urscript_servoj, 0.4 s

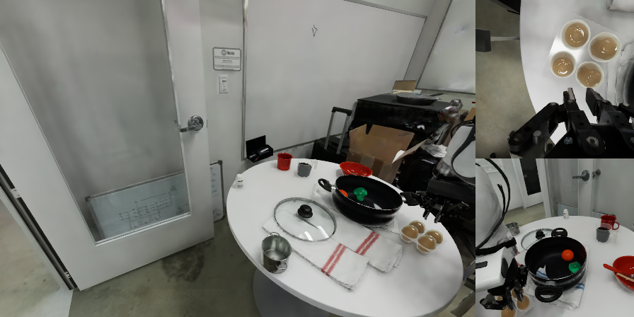R joints -20 41 -2 -147 7 187 49, 337 -160 91, -5 -1 -100, 98 21 -5, 20. Camera 334 707 582, 72 -53 -45, -59 -81 1
servoj([-0.3572, 0.7212, -0.0298, -2.5667, 0.1296, 3.2597, 0.8579])
rq_move(195)

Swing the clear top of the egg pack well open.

servoj([-0.2725, 0.6836, -0.0531, -2.5914, -0.0155, 3.2758, 0.6780])
